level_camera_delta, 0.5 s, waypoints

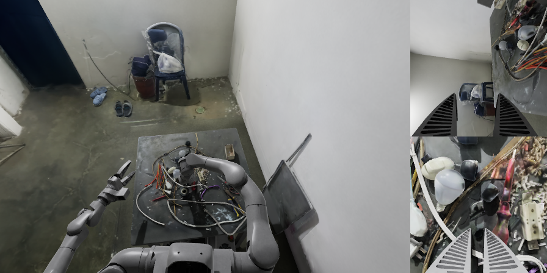R -106 1263 606, -5 99 16, 96 0 28, 22. L -427 1060 608, 31 22 93, 5 97 -25, 79. Camera 1281, 1 78 63, 100 -1 0

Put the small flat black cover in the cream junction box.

R502501504501500500502 L500500500500500500501
